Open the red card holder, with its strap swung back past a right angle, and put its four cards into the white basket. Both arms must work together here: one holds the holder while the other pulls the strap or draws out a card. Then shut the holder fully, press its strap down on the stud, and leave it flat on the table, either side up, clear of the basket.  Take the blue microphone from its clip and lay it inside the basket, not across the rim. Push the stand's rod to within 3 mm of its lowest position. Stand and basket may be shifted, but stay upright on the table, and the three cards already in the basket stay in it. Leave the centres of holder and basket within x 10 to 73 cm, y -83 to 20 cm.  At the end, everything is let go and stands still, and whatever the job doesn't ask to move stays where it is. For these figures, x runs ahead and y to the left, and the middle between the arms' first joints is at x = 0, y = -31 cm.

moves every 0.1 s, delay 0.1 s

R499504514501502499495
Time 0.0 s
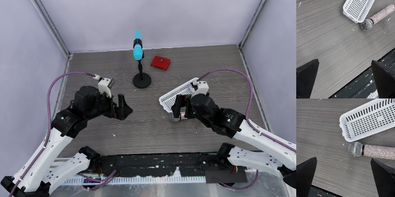C559 R526690353465552577593529523090 L463679349558553562581466452091

R499508529501504498495
R498509531501503497495
R497509539503504498491
R494506541504503498492
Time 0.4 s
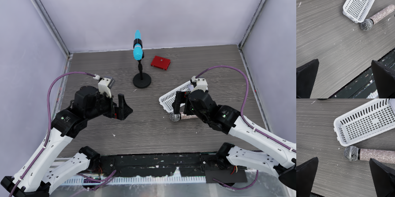C559 R527695360471557577595524518083 L463679349558553562581466452091

R494501545507503500494
R493501550507504500492
R492498551508504500492
R492495552509504500494
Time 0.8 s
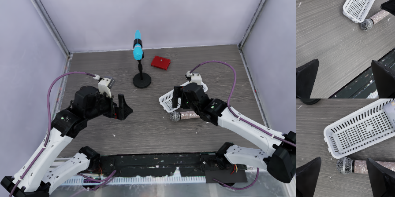C559 R527701371478559578597520513070 L463679349558553562581466452091

R491491554510504501491
R491487557511504501491
R491486557511504501494
R492488558510505501492
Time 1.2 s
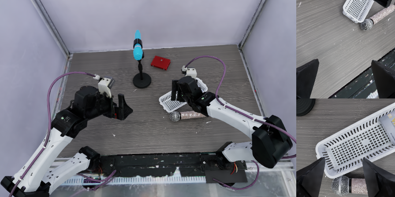C559 R526706384484558579598516509061 L463679349558553562581466452091

R494489558510505500492
R495490557510506500493
R496491557510506499491
R497491558510507499492
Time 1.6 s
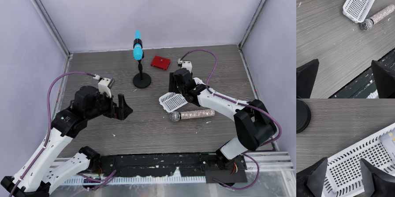C559 R524710397488558581599513505052 L463679349558553562581466452091

R499491557511507498494
R498491558511508498495
R497492557510509497495
R495491556510509497500
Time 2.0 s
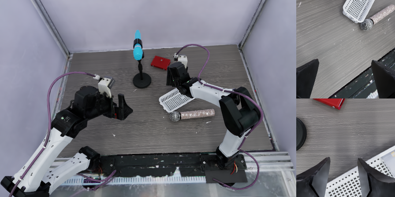C559 R522714411493556583600510501042 L463679349558553562581466452091

R493492555510509497500
R492494553509509496500
R492495551509509496500
R490496551508510496500
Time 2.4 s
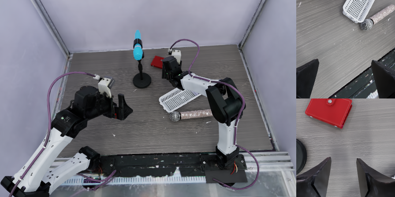C559 R517716425500552585600506496042 L463679349558553562581466452091

R490497548508510495500
R490496542507509496500
R491499536505508495500
R494500530503508495500
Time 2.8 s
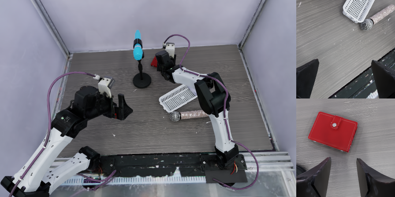C559 R513718439507548588599504490042 L463679349558553562581466452091

R494499528503507495500
R496500520502506495500
R497500515502506495500
R497499513502505496500
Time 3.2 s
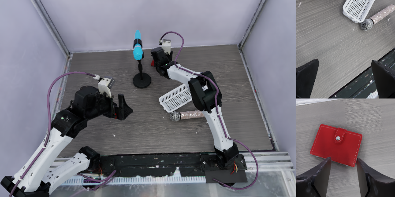C559 R510720446512547588599502486042 L463679349558553562581466452091

R497497513502505497500
R498497511502504497500
R499497510502504497500
R499498510502504497500
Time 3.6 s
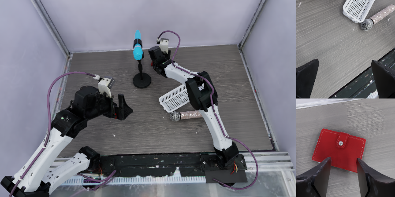C559 R509721449514546588599500484042 L463679349558553562581466452091

R498498510502504497500
R498497509502504497500
R500497505502503497500
R501496503502503498500
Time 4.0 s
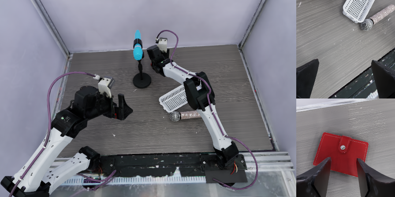C559 R507722452516545588598499483042 L463679349558553562581466452091

R502494502502502498500
R502494502502502498500
R502494502502502498500
R502494502502502498500
R502495502502502499500
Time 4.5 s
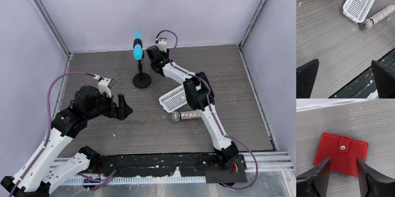C559 R508722452517545588598498482042 L463679349558553562581466452091

R501495502
R500498501
hold
hold
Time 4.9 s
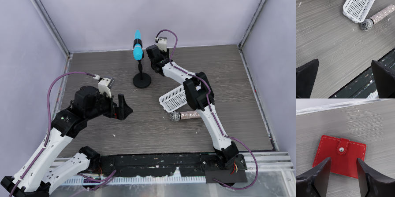C559 R508720452519543588598498480042 L463679349558553562581466452091

hold
hold
hold
hold
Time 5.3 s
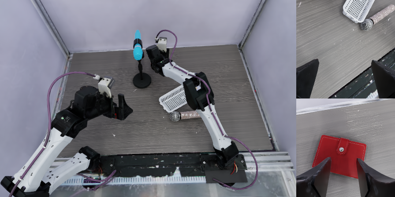C559 R508721452519544588598497480042 L463679349558553562581466452091

hold
R500504507
R500509513501500500500
R501514520502500500500
R502519520
R503514516
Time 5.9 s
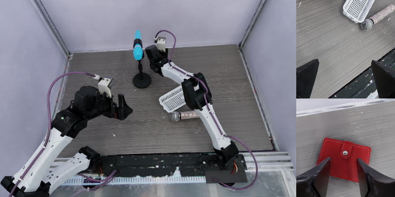C559 R506725455518543589598497481042 L463679349558553562581466452091

R505509516502500500500
R507503516503500501500
R507500515503500501500
R507503512503500501500
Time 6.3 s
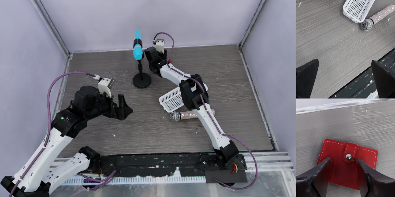C559 R506728458519542589598496481042 L463679349558553562581466452091

R506505509
R506506508
R506507507
R506508506
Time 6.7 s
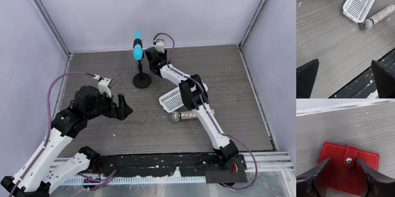C559 R506730459519541590598496481042 L463679349558553562581466452091

R507509506
R507509505
R507509504
R507509504
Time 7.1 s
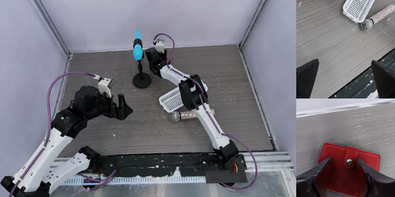C559 R506730460519539590598497481042 L463679349558553562581466452091

R507509503
R507509503
R507509503
R507509502
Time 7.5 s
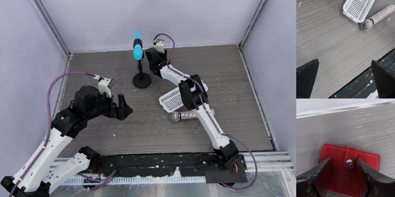C559 R506730461518539590598498481042 L463679349558553562581466452091

R506508501
R504508499
R502508497
R502508497497500499500
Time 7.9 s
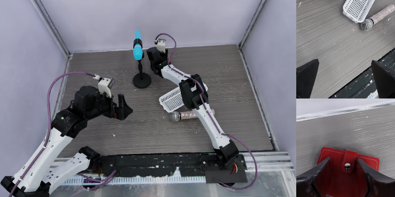C559 R507730462518538591598499481041 L463679349558553562581466452091

R502508497497500499500
R502507497497500499500
R502507497497500499500
R502507497497500499500
R502507497497500499500
R502507497497500499500
R502506497497500499487
R502506498497500499487
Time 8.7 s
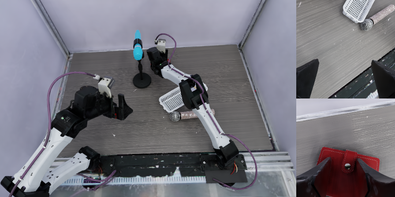C559 R507730462518538591598500481039 L463679349558553562581466452091

R502505498497500498476
R499504498497499498484
R499504498497499498479
R496503498498498499485
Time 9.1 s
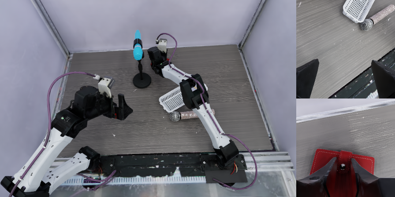C559 R509730462519539590598499479021 L463679349558553562581466452091

R496503498498498499480
R495504498498498499480
R496503498498498499480
R496503498
R496503498
R496503498
R496503498
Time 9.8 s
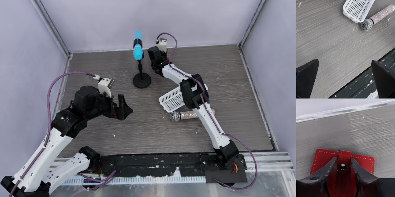C559 R509730462519539590598499479021 L463679349558553562581466452091

R497503498
R497503499
R497503499
R497503499
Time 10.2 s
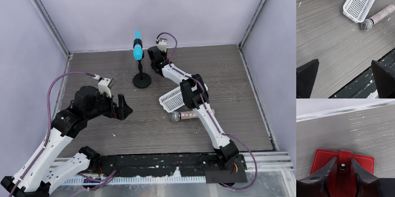C559 R509730462519540590598499479021 L463679349558553562581466452091

R497503499
R497503499
R497503499
R498501499
R499499500
R500495500
R500492501
R499485500 L500501500
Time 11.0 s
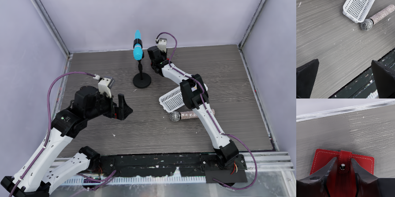C559 R509730462519540590598498480021 L463679349558553562581466452091

R499478499 L499501501499499500500
R499467496 L496506503495495501500
R500456495 L492510504491491501500
R504445489503499501490 L487516507486486502492
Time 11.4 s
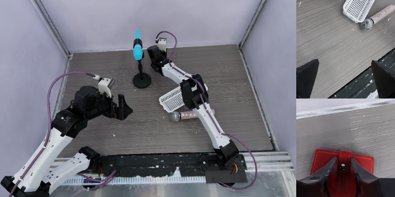C559 R509730461518543588598496481021 L463680349557555561582465454091

R507434483504498501490 L484518509483482503492
R511427475505495502490 L483518510483480503490
R508427484508497503490 L487509507488485501495
R503428497513499506490 L492499504494490500500
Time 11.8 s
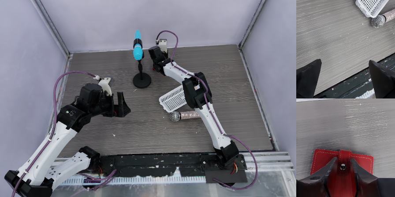C559 R512729452516552584599489488020 L459688351545568558589463474079

R497428510517501508490 L495491502499494498500
R502423503517500509490 L494494505496491499500
R502420504518500510490 L495493505497492499500
R502420505518501510490 L495493505498493499500
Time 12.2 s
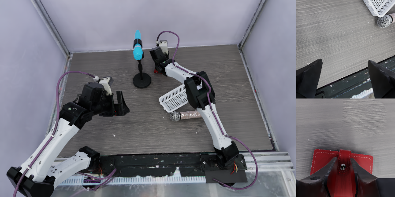C559 R513729448513555583599487492020 L458689352542571557590462481079

R497420513520502510490 L497492504500496499500
R496423517521503510490 L498492503501497499500
R497423517521504510490 L498492503
R497423517521504511490 L498492503
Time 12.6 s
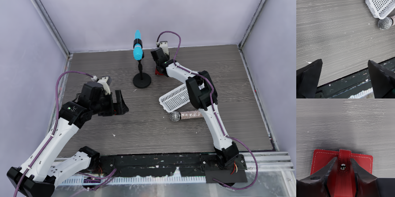C559 R513729447512556582599487495020 L457689352541571557591461483079

R497423517521504511490 L499492503
R497428516519504510490 L499494502
R501436500516500509490 L495502503496495501500
R504451483512496507490 L491511504491490502500
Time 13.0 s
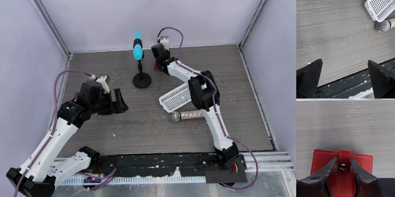C559 R512715449510546588600493493020 L457687353540570559591461485079

R505469467507491505490 L488516506487487503492
R500479462505488504490 L487519506485486503492
R493487472505487504490 L490515503488489502494
R488492471504486503490 L490512502489489501495
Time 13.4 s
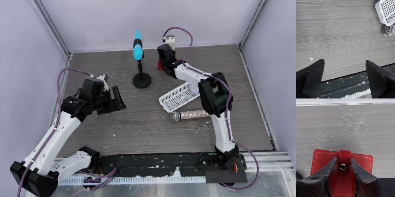C559 R518707437505544590600496497020 L454692356530580553593463503072

R487494470504485503490 L491512501489489501495
R486497465502484502490 L491510501490489501500
R482493462503483503490 L490513502488489502495
R479490462504482504490 L489515502487488502495
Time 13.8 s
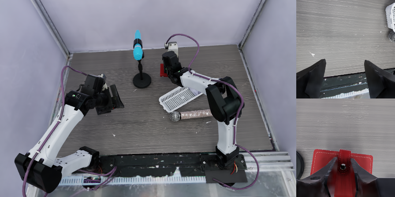C559 R518707425495544590600496507020 L451695357524585547592465516066

R477492460503481504490 L488516502487487502500
R480495473503485503490 L491512500490491502500
R475497474502484503490 L492511499490491502495
R472499472502483502490 L491511500490490502495
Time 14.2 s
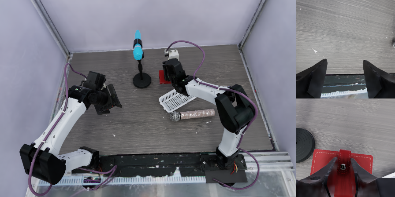C559 R515704414483542589598498519020 L448699358518590540590469530061

R468503463501481501490 L489513502488488502500
R472501471501484502490 L491512499490491502500
R470498472502484502490 L491512498489491502495
R470499472502484503490 L491511498489490502495
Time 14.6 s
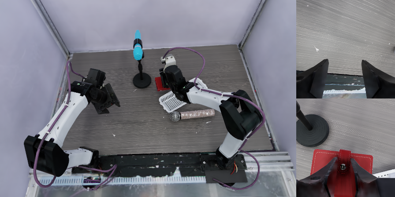C559 R509704404471542586594498533020 L446702360513593533587473541057

R467502464501481502490 L489513500487488502500
R471502472500484502490 L491512499489491502500
R468500471501484502490 L491513497489491502495
R467501471501484502490 L491512496488490502495
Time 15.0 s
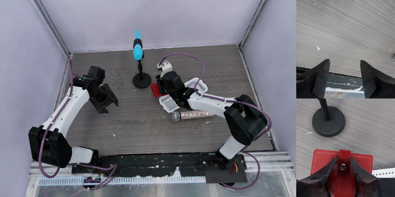C559 R503704394460542582590498544020 L444705361509596525583479552052

R464505464500482501490 L489513498487488502500
R470505471500485501490 L491511497489491502500
R468505473500486502490 L491512496488491503495
R466507474501487502490 L491511495488491503495
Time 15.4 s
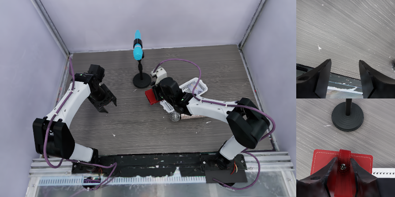C559 R495705385451542576584498555020 L441708363505598517577485562048

R460509469501486502490 L489513497486489503500
R467508476500488501490 L490512495488491502500
R466510476500489501490 L491511493488491502500
R466513478500490500490 L492509492489492502500
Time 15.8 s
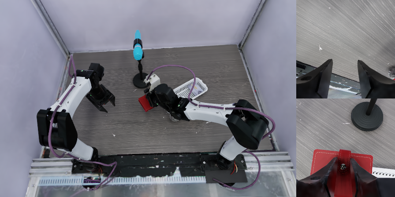C559 R487705376442541571577499564020 L439711365503600508571492570044

R460516474500489500490 L492509493489492502500
R465517479499491500490 L493508493490494502500
R464518479499491500490 L495505491492496502500
R463515481500492501490 L498502490494498501500
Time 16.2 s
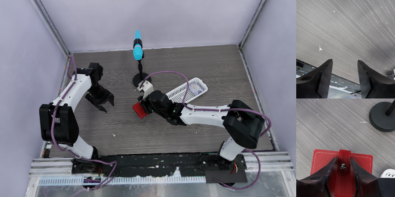C559 R479708368436542565571498571020 L437713366502600503566496575044

R457513478500491502490 L499501490495499501500
R462510483500492502490 L499501489495500501500
R460511482500492503490 L498501490495500501500
R460513483500493503490 L499501491496500501500
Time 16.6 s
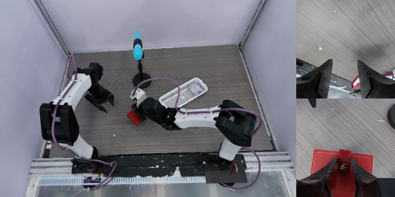C559 R472711361432543560565497576020 L437713365501600502565498576044

R456517480500493503490 L499501494497500501500
R454525478500493502490 L499501496
R456528478500493503490 L500502498
R461527483500495504490
